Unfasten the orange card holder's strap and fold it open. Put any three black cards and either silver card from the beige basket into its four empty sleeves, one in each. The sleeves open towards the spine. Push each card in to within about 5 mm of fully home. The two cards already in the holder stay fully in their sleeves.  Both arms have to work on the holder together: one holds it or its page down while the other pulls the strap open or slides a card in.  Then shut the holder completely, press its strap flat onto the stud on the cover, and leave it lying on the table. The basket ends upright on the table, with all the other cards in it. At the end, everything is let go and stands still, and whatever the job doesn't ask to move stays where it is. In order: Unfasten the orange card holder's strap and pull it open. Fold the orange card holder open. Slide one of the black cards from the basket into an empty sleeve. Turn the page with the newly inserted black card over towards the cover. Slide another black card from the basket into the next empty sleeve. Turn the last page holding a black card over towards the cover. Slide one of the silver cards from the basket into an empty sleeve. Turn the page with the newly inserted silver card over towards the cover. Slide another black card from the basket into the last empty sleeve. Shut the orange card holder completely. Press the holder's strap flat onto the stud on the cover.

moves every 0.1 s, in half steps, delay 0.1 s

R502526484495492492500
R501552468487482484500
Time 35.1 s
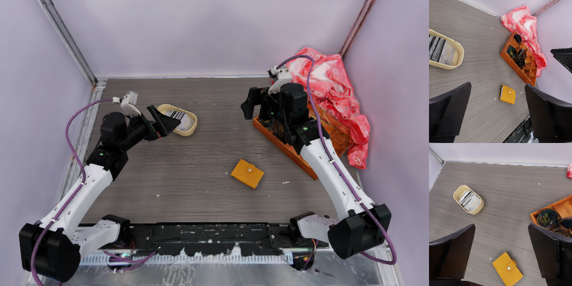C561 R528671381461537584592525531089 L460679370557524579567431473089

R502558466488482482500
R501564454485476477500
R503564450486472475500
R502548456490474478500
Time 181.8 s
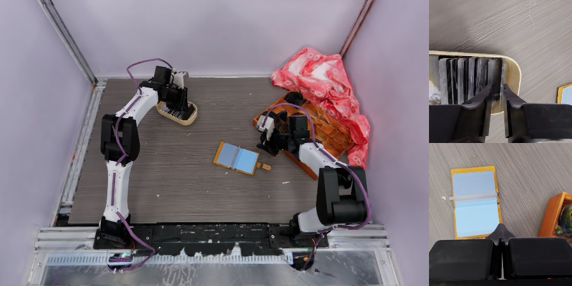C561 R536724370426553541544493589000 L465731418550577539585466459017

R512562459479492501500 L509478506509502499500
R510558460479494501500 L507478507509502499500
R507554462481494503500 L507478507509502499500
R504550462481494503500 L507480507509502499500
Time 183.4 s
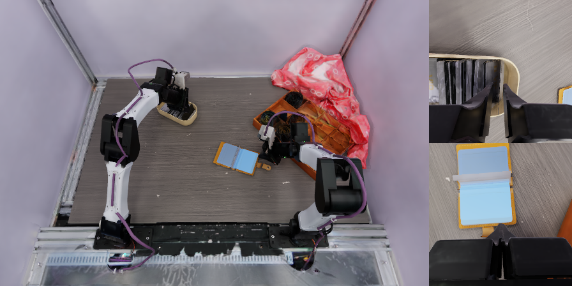C561 R538733364424556532540503591000 L466730419550576542585468458017

R500498504
R500498504
R500498504
R500498504
R500498504
R500498504
R500498504
R500498504
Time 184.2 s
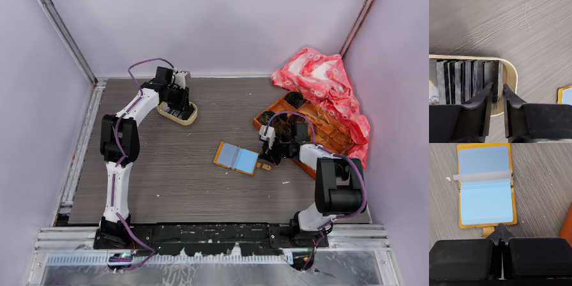C561 R538734364424556532540503591000 L467730419550576542585468457017

R500496504
R500496504 L499504498
R500498504 L499506498
R500498504 L501506497
R500498504 L501510497
R500498504 L502514496
R500498504 L500512496
R500498504 L500514496
R500498504 L501514494497500499483
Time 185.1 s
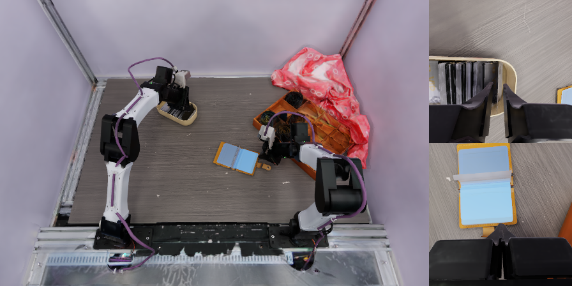C561 R538734364424556532540503591000 L467729419550575543584468457017

R499498503 L501512494497500499483
L500512496497500499490
L501514494
L500514496
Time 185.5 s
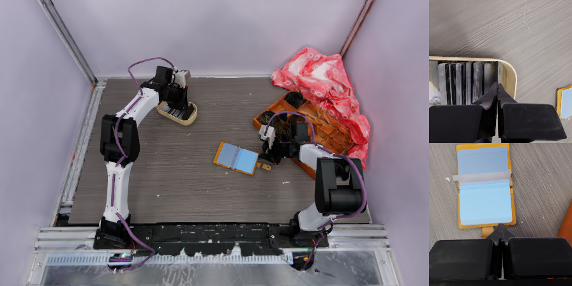C561 R538733364424556532540502591000 L467729419550575543584469457000

L501512494
L501512494
L500512496
L500512496
L500512496
L500512496
L500512496
L500512496
L498512494
L498512494
L500512496
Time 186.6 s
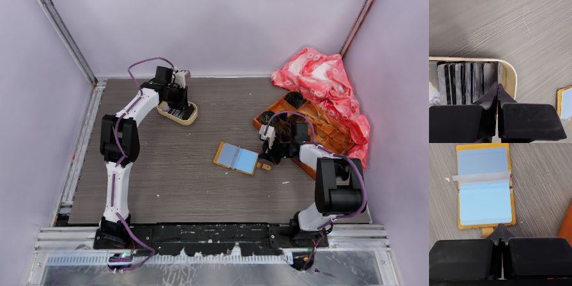C561 R538733364424556532540502591000 L467729419550575543584468456000

L500510496
L498512494
L500512496
L500510496
L500510496
L500510496
L500510496
L496498498
L493486497
L487466501
L482444505
L477424508
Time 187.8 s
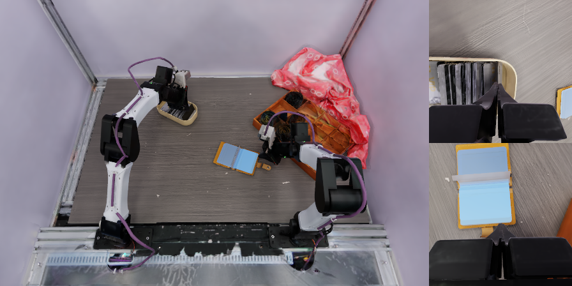C561 R538733364424556533541502591000 L467729419550576541584468457000

L477406512
L479416511506500498500
L483438511508500497500
L487462506506502498500
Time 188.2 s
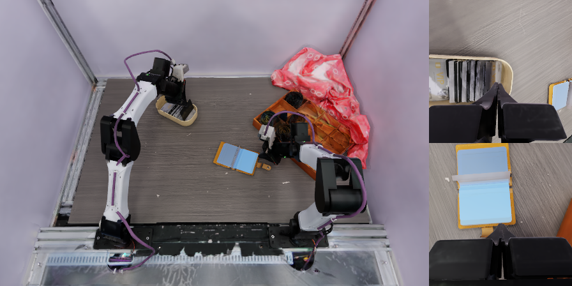C561 R538733364424556533541502591000 L465721419549577540585467458000

L491464508508502497500
L493462512511502498500
L493462512511502498500
L493462512511502498500
